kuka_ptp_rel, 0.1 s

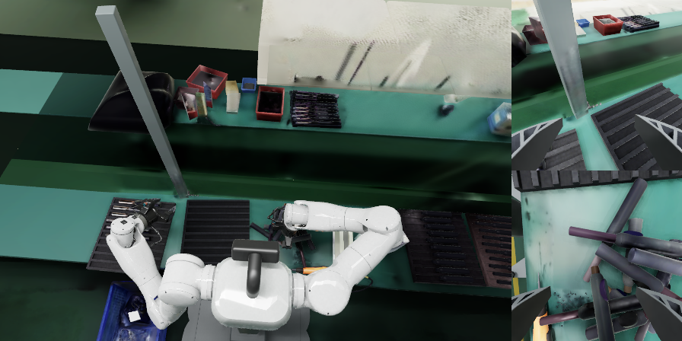R joints 10 -42 -40 -120 52 50 22, 298 -135 138, 0 10 -99, 100 -1 0, 89. L joints 103 -74 -140 -112 15 37 -82, 363 412 235, 76 -31 -57, -37 -93 1, 90. Camera -154 2 1423, 52 2 -85, 7 -100 2

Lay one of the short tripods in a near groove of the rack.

R: PTP_REL {A1 1.76, A2 -2.23, A3 -2.97, A4 0.75, A5 -2.70, A6 -0.30, A7 2.32}
